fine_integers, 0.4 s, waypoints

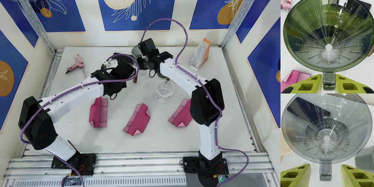R 481 -12 172, 66 22 -72, 32 -95 0, 36. L 351 134 184, 66 20 -72, 27 -96 -2, 13. Camera -124 -14 851, 52 2 -86, 3 -100 -1
48141,-1247,17167,-27713,-4642,-11161,3623,35098,13440,18392,-27842,-3634,-11135,1320

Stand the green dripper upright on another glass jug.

44717,-2938,18379,-27994,-4094,-11150,5072,42226,15047,18059,-28971,-99,-11782,0
